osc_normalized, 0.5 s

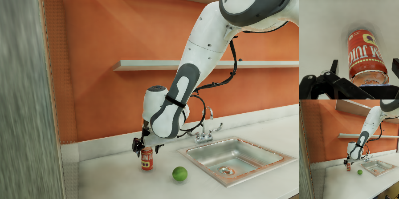R 637 202 73, 36 0 -93, 0 100 0, 84. Camera -52 452 434, 92 -36 -14, -37 -93 -4

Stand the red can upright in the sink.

[-0.002, 0.003, -0.014, 0.000, 0.000, 0.000, -0.04]
